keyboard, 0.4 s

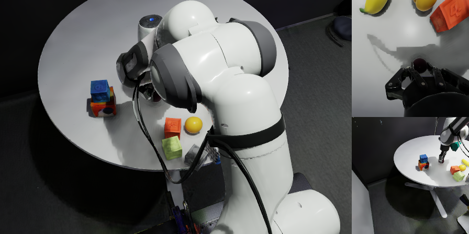R -72 988 728, -1 100 0, -66 -1 -75, 50. Camera 1025, 0 84 54, 100 0 0

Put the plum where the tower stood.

> f4 w1 x40
